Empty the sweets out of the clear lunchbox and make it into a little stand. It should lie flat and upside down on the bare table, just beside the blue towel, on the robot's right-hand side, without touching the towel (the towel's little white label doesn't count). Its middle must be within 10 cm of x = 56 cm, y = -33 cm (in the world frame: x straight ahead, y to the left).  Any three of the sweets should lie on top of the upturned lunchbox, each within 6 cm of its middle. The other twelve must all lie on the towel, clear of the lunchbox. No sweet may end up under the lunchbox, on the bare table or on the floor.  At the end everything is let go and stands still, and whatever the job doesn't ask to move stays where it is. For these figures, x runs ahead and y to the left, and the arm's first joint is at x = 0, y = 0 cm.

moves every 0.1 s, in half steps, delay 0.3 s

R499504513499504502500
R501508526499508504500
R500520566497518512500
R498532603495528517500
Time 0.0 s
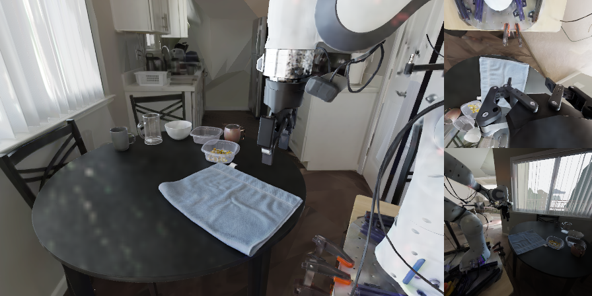C523 R530555367499600503444502417088e640456326

R501544640494536521493
R503552662492542525493
R503558673492544527491
R501560677492544527500
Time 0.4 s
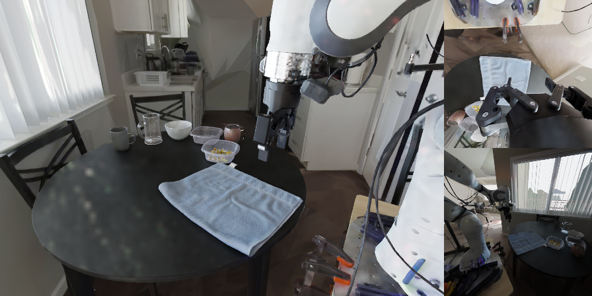C523 R529557377492600502434497425087e637455328

R499562676490544526494
R499562678490544526500
R495560681490544526493
R492558688492546525500
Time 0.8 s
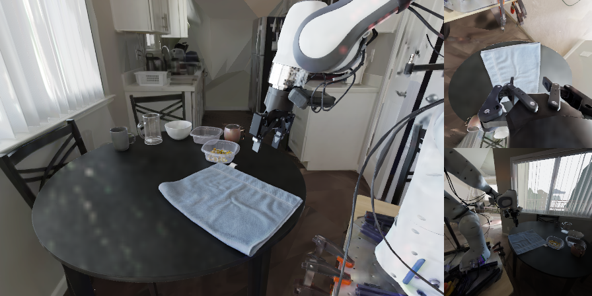C523 R530565403478598502420483442077e628451335

R491560692492546525494
R487562692492544525500
R486564694495544524494
R486564699496544522500
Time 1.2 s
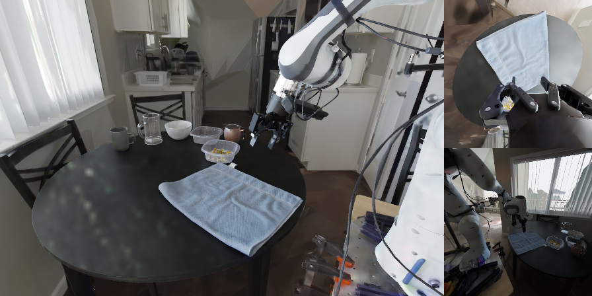C523 R532573427464593504412467465070e614448349

R487566703496544522494
R487566703496544522500
R487566701494542526493
R490566705493542528500
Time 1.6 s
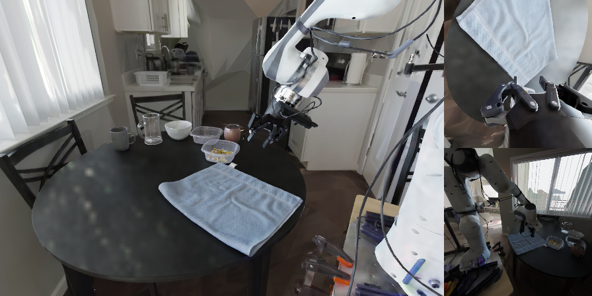C523 R531580453453588510412454489063e598451365

R491562692494540526495
R492558678495536524500
R489546637497526518500
R485534604498518516500
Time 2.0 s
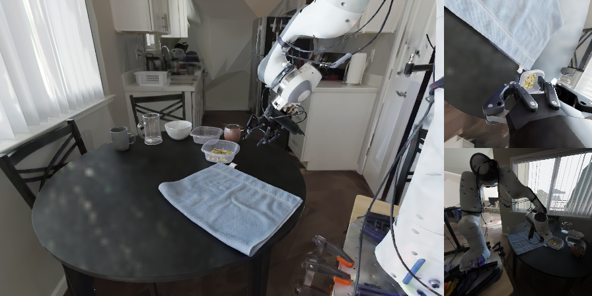C523 R531589479446582519419443512056e584460380

R483520564498510510500
R483506536499506508500
R486498520500504506500
R489494513500504506500
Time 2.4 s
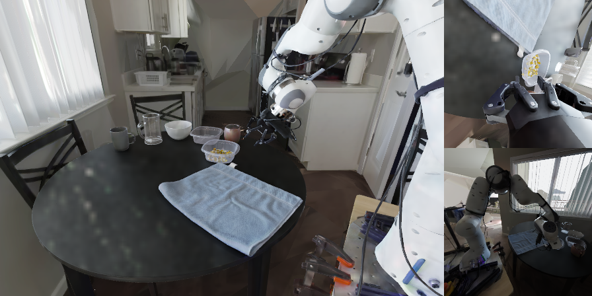C523 R532594495443579524424438521054e578469390

R492494510498502506500
R494496509
R497498507
R498500506
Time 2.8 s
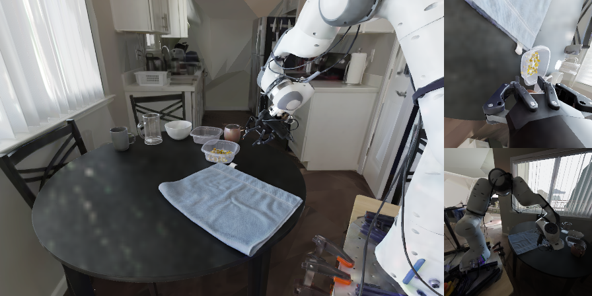C523 R530595497442578525425437522054e577471392

R499502502
hold
hold
hold
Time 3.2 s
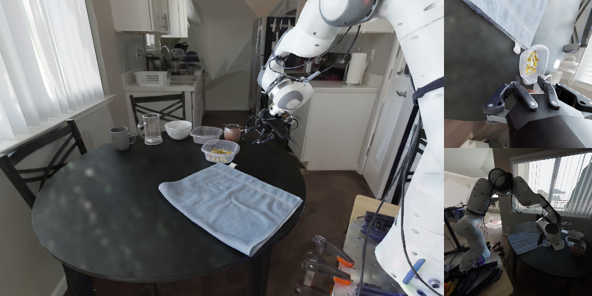C523 R530594498441577525427436523054e577471393

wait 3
R494508500
R485516500
R465538506501502498500
R449558510
R441572518
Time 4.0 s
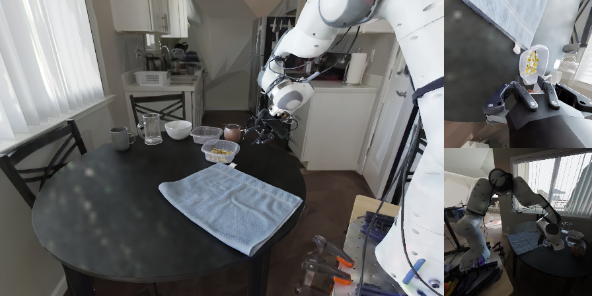C523 R530595498441577525427436523054e577472394

R442580527503504497500
R453576531504504495500
R463566535507504494500
R472552532507502494500
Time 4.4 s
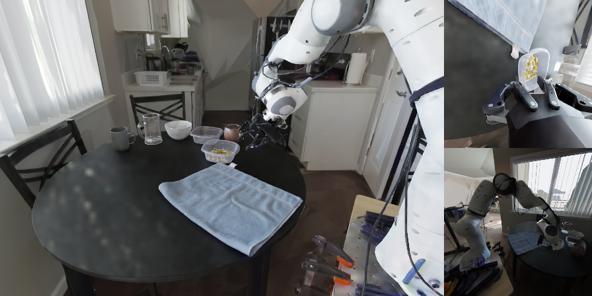C523 R521603498439576523428435524054e573477397

R480538529507502494500
R489522522507502494500
R497512518506504496500
R501504513506504496460
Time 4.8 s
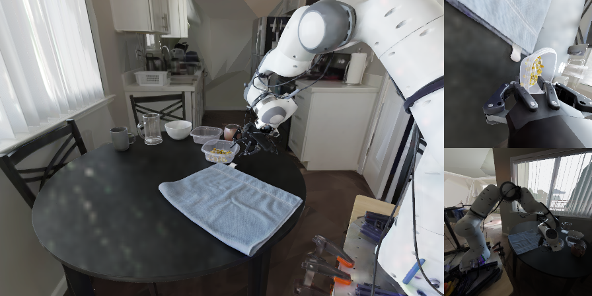C523 R516611500440576523428435525054e569484400

R503502510506504496460
R505500509506504496460
R506502507506504496460
R503502503504502495470
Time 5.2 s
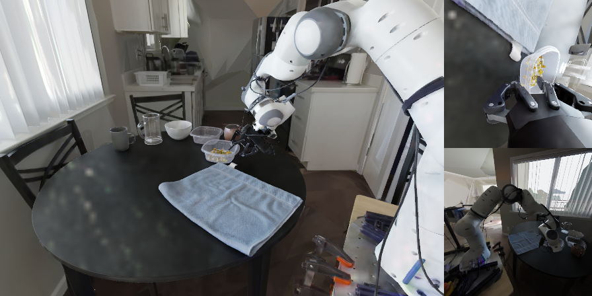C523 R514613502440576524428435524040e568487402

R502502501503500497481
R502502501503498497484
R503502499503498499485
R503502499501498498485
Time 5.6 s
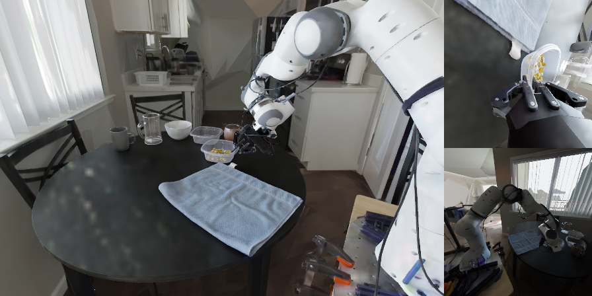C523 R515612503441577526428436525016e567487401

R503502499
R503502499
R503502499
R503502499
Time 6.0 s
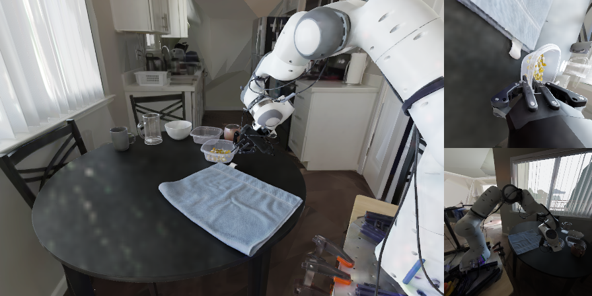C523 R515612503441577526427436524016e567487401

R503502499
hold
hold
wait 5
R501486496
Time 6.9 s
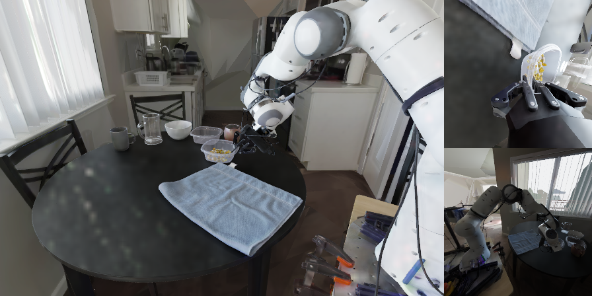C523 R515612503442577526427436523016e567487401

R500472496499500497490
R501436486497496490490
R503400475497492486490
R504380452494480476490
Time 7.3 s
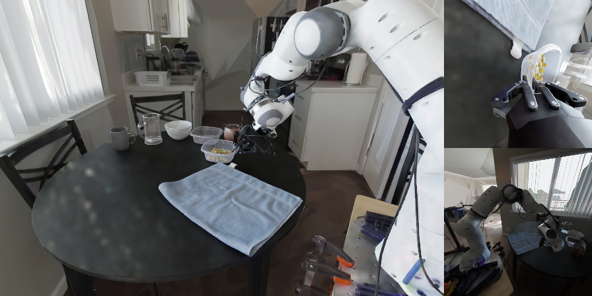C523 R515612503442577526426437523016e567486401

R504370431493470469490
R499380409492462465490
R496394395489456463490
R490412389489454461490
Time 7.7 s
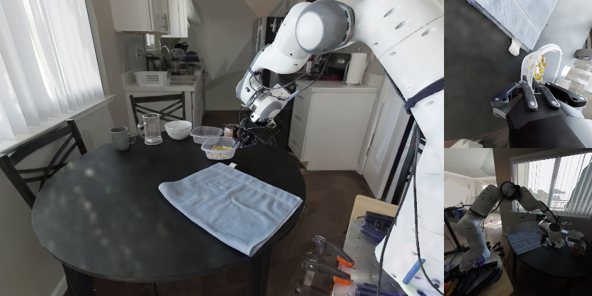C523 R516602502452585520415449514016e567481395

R488422390492454460490
R476432385497454458490
R466438379500454457490
R452448365502454456490
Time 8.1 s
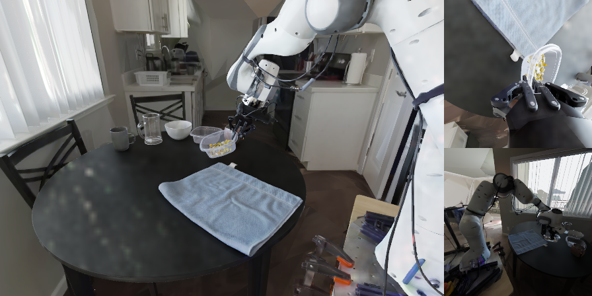C523 R514590492468594511405468495016e567473386

R443454355507456455490
R443462355511458455490
R445468360514458454490
R459474381518462453490
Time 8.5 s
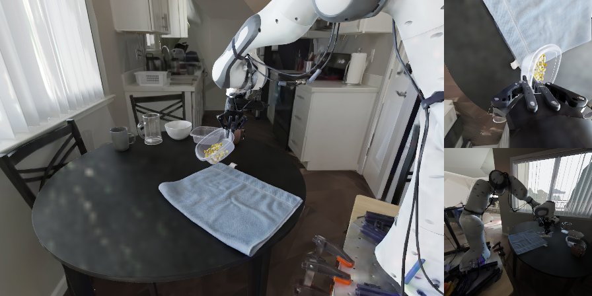C523 R507583477490599510405494469016e564469375

R472478403521466452490
R482482426525470452490
R485486445529472453490
R485488456532478457490
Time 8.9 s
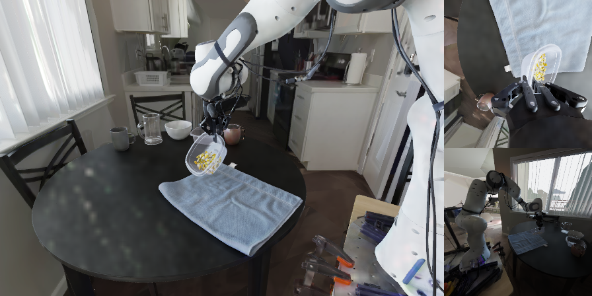C523 R495580459511597522417522448016e560467363

R486488460534482457490
R495484457532492461490
R503482454532498463490
R526480456530502467490
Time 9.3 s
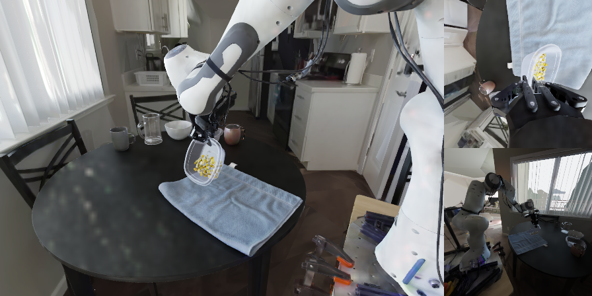C523 R491579449527587541435548441016e556469353

R545480462527504470490
R566480468525506473490
R583484470522508476490
R602488469520508478490
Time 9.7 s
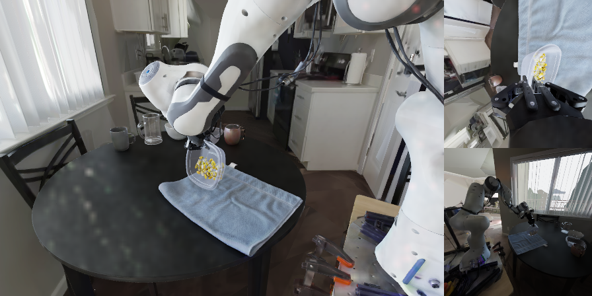C523 R490577441539571558450570448016e552473343

R614490467520508478490
R622492464518508477490
R626494459517508479490
R618496458516508481490
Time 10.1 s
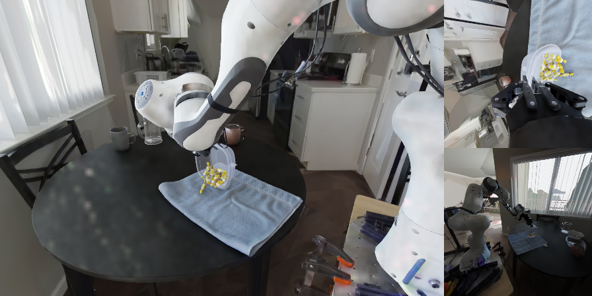C523 R500576438547558567459581459016e552473336

R609496459516508482490
R593498459514508480490
R581498463516506481490
R560500468520506478490
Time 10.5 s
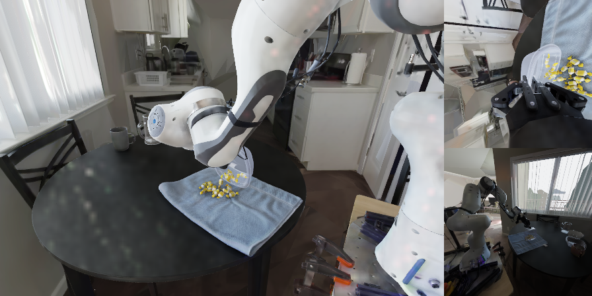C523 R513576434553543573468590470016e554473330

R546504471522506476490
R526510472525506473490
R513514473529506471490
R502514477528506472490
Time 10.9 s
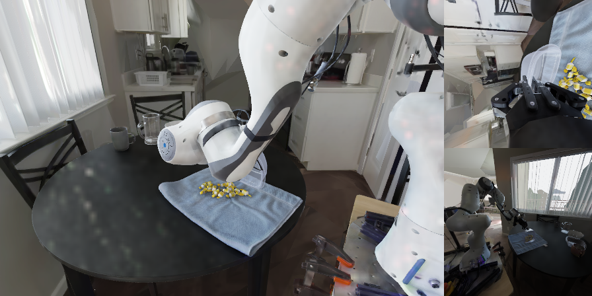C523 R521577430557531576477595478016e554475325

R495512481525506475490
R497508486517508483490
R504502489510510491490
R511498489504512495490
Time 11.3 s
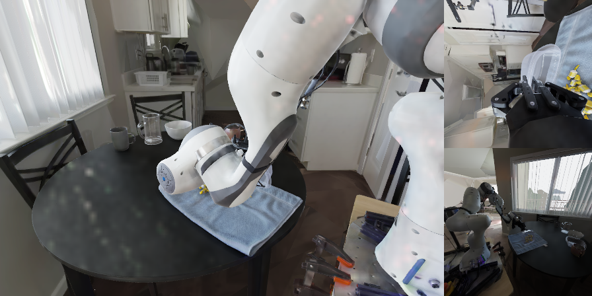C523 R522579427559514580490599490016e549484320

R515496489500512500490
R516498487497514501490
R518498486497514501490
R515500489497510501490
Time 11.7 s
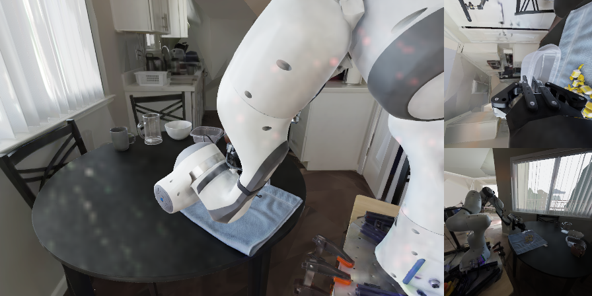C523 R520580428558507581494600496016e546490317

R509504493496508500490
R507504494496504500490
R504502495
hold
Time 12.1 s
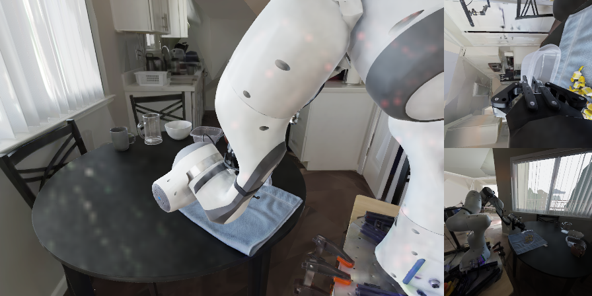C523 R522579426561506579494600497016e545490317

hold
hold
hold
hold
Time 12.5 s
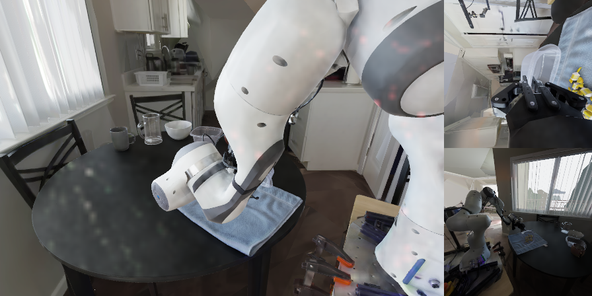C523 R522580426563507577493600496016e545490319

R504502501
R503502503
R503500503
hold
hold
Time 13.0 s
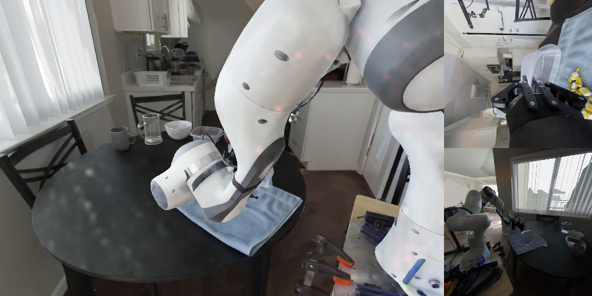C523 R522580425563508577493600495016e546489319

hold
R497500503
R497500503
R502498516
R506498528
R519498567
R531498602
R544500640500500500490
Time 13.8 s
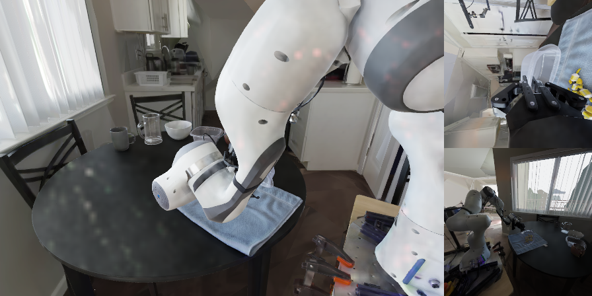C523 R523579426563507577494600496016e545489320

R553502665
R556506675503500499490
R555510677
R550514672505496498490
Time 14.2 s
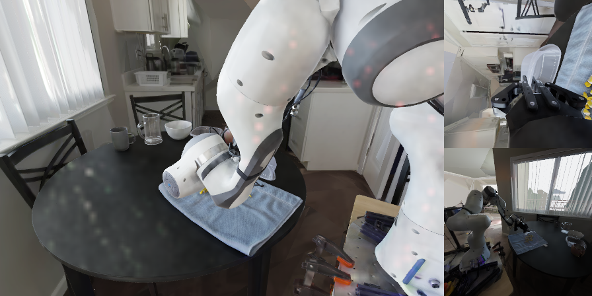C523 R529579442563507577494600495016e543489327

R542518667508496497490
R533520661508496497490
R528522659509494499490
R518528645509494499490
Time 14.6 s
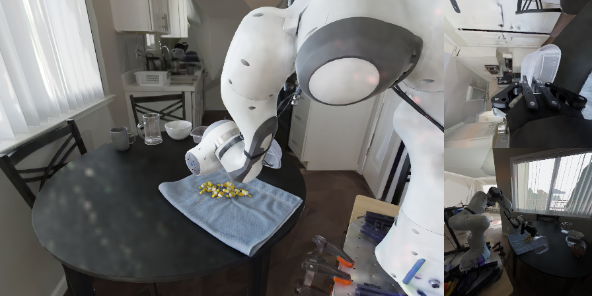C523 R540580467565508576495600494016e539492339

R513530630509494499490
R503530600509494499490
R494526575507492498490
R482518545504492501514
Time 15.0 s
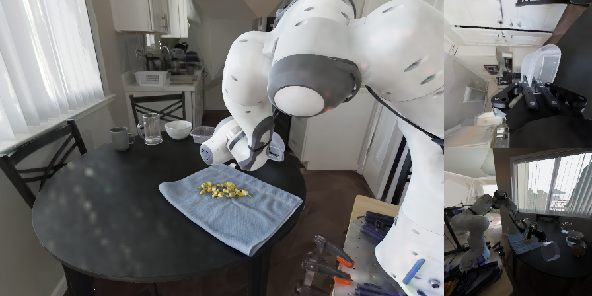C523 R548583488565507576495600494016e535499351

R473512524500492504509
R469508507494494510528
R468508500487494516520
R472514495480496522536
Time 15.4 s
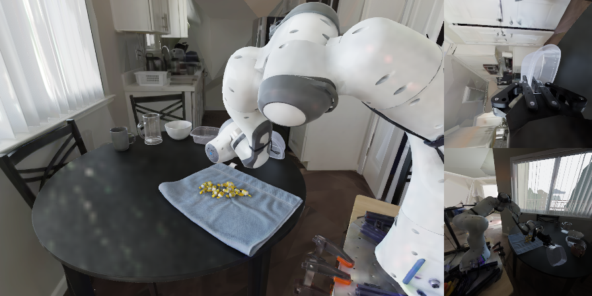C523 R549586495565507576496600495025e534503358

R477520493475498527526
R487530490469500529537
R493540491467502530527
R491556484466502532522
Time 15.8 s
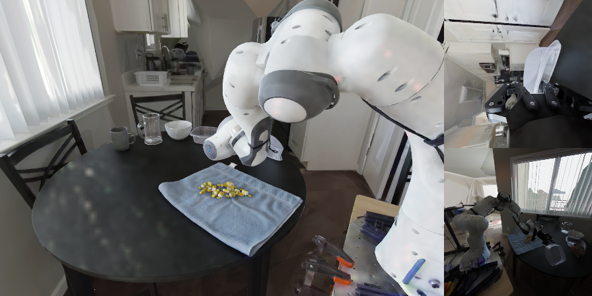C523 R545587496562513578491599491052e535501358

R487568480466502532513
R482578474467502530500
R479582470467502528500
R479582472471500525500
